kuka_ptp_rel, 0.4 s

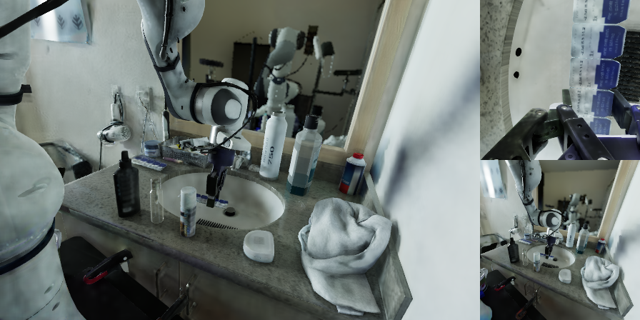R joints -1 10 1 -136 -3 132 70, 441 -2 9, -24 -2 -97, 90 36 -24, 44. Camera -43 -355 389, 81 46 -38, 53 -85 10

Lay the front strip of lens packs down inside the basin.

PTP_REL {A1 0.15, A2 8.98, A3 -0.58, A4 1.69, A5 -0.21, A6 6.49, A7 1.08}
GRIP(4.4)
